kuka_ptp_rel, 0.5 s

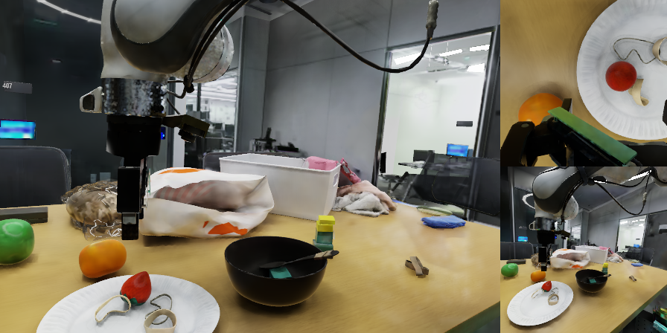R joints 20 5 3 -118 -3 124 -28, 520 223 112, 1 -1 -100, -81 59 -1, 84. Camera 97 478 279, 62 -77 -13, -77 -63 6

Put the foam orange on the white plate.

PTP_REL {A1 0.11, A2 6.11, A3 -1.88, A4 8.83, A5 0.08, A6 -2.60, A7 16.49}
GRIP(84.6)
